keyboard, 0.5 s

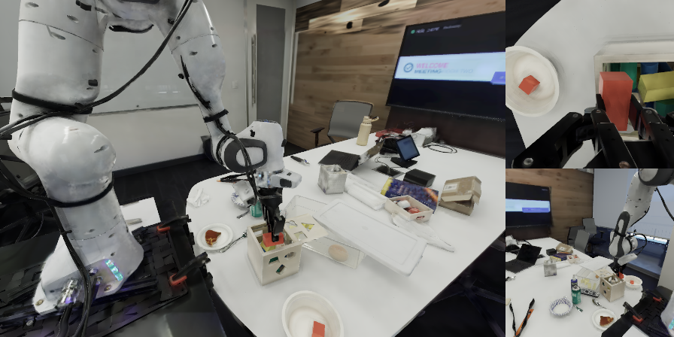R 62 464 473, 7 97 -22, -29 23 93, 29. Camera 649, 0 44 90, 100 0 0

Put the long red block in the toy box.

> a5 f1 w13 k1 q3 x29
